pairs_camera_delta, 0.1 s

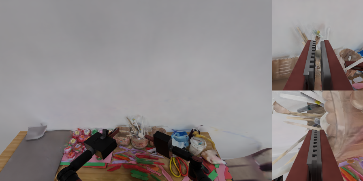R 67 289 805, -76 -16 63, 20 86 47, 0. L -109 223 718, 58 -36 73, 80 8 -60, 5. Base. Camera 829, -1 -79 -61

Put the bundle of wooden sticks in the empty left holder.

R: position x=+1 y=+4 z=+0 rotation rx=-0.6 ry=+0.7 rz=-0.3 | L: position x=-18 y=-11 z=-27 grip=-5
